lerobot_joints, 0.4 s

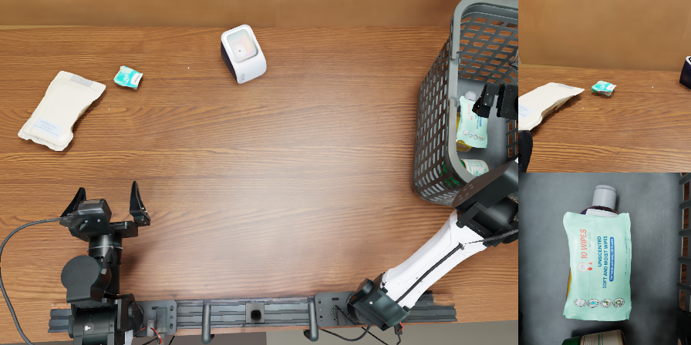R joints -42 134 135 -78 -9 -27, 395 -571 175, 29 -7 -95, -26 -97 -1, 98. L joints 3 1 0 -5 0 -2, 244 259 191, 99 6 -9, 6 -100 3, 98. Camera 50 -2 903, 30 -4 -95, -5 -100 3
{"right_j1.pos": -42.5, "right_j2.pos": 133.6, "right_j3.pos": 135.4, "right_j4.pos": -78.1, "right_j5.pos": -8.8, "right_j6.pos": -26.7, "right_grip.pos": 100, "left_j1.pos": 3.2, "left_j2.pos": 0.6, "left_j3.pos": 0.2, "left_j4.pos": -5.1, "left_j5.pos": -0.1, "left_j6.pos": -1.8, "left_grip.pos": 100}

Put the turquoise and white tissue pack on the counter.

{"right_j1.pos": -41.6, "right_j2.pos": 135.7, "right_j3.pos": 136.8, "right_j4.pos": -79.1, "right_j5.pos": -6.6, "right_j6.pos": -26.4, "right_grip.pos": 100, "left_j1.pos": 3.2, "left_j2.pos": 0.6, "left_j3.pos": 0.2, "left_j4.pos": -5.1, "left_j5.pos": -0.1, "left_j6.pos": -1.8, "left_grip.pos": 100}
